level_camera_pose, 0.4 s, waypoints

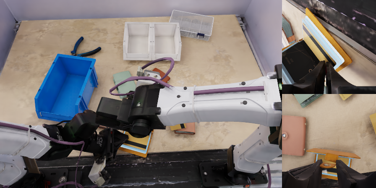R -9 577 275, 1 76 65, 98 12 -15, 22. L -56 676 239, 75 66 3, -66 75 -5, 0. Camera 702, 0 85 53, 100 0 0
R498644319501576565598512485022 L486669310575566503434575495000

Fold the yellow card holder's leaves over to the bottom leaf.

R498646318502578562599509485015 L485670310573568505433574494000
